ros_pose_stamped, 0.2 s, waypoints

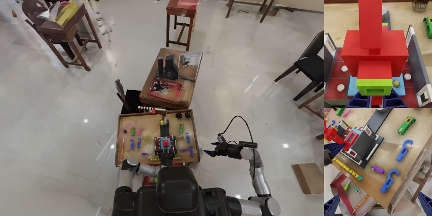R 341 -313 227, 41 66 -63, 57 -72 -39, 103. L 391 -5 86, 87 0 -49, 0 -100 1, 15. Camera 51 19 1338, 50 -1 -87, -4 -100 -2
right_pose: {position: {x: 0.3414, y: -0.3128, z: 0.2270}, orientation: {x: -0.876, y: -0.220, z: -0.308, w: 0.299}}
right_gripper: {position: 0.1034}
left_pose: {position: {x: 0.3913, y: -0.0053, z: 0.0862}, orientation: {x: 0.862, y: 0.003, z: 0.507, w: 0.003}}
left_gripper: {position: 0.0148}

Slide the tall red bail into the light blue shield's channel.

right_pose: {position: {x: 0.3407, y: -0.3121, z: 0.2261}, orientation: {x: -0.877, y: -0.222, z: -0.307, w: 0.297}}
left_pose: {position: {x: 0.3994, y: -0.0037, z: 0.0862}, orientation: {x: 0.863, y: 0.007, z: 0.506, w: 0.003}}
left_gripper: {position: 0.0000}
